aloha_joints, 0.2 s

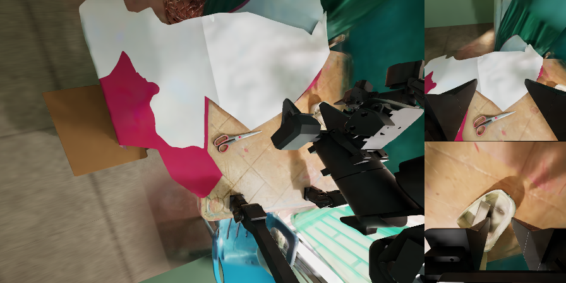R joints -3 123 104 -71 0 -70, 412 -227 74, 0 -1 -100, 92 -40 0, 40. L joints -1 69 75 -43 1 -1, 354 195 299, 79 -2 -61, -1 -100 2, 86. Camera 298 445 515, -7 -25 -97, 2 -97 25
[-0.010, 1.209, 1.306, -0.757, 0.011, -0.018, 1.00, -0.060, 2.138, 1.809, -1.239, 0.008, -1.223, 0.47]

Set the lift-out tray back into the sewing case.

[-0.010, 1.209, 1.306, -0.757, 0.011, -0.018, 1.00, -0.056, 2.123, 1.786, -1.224, 0.014, -1.198, 0.46]
